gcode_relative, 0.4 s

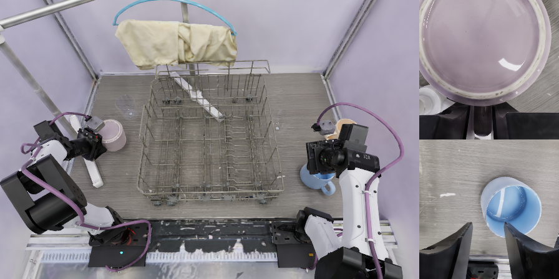R 197 -356 132, 52 1 -85, 11 -99 6, 44. L 304 411 79, 64 -37 -68, -56 -83 -8, 16. Camera -112 -6 856, 50 1 -87, -1 -100 -1

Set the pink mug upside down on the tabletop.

T1 G91 G1 X0.0 Y0.0 Z0.0 A0.0 B0.0 C0.0 S44.2
T2 G91 G1 X-0.3 Y-0.5 Z0.3 A-0.1 B-0.1 C0.0 S0.0
